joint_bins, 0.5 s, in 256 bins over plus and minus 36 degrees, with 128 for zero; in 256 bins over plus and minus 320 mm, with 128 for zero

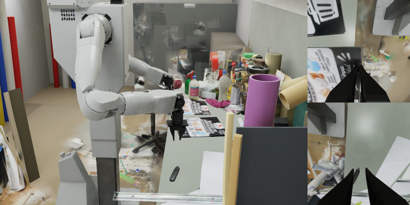R joints -11 -56 38 109 32 -28 79, 426 -283 124, 0 5 -100, 99 13 0, 29. L joints -10 51 -20 -102 -34 24 69, 369 351 26, 0 -9 -100, -100 -6 1, 9. Torso joints -148. Base. Head 0 52. Camera 401 -1819 878, -6 94 -34, 100 6 0

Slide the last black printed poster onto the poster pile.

128 128 128 128 128 128 128 85 123 128 138 120 144 123 130 0 128 128 128 128 128 128
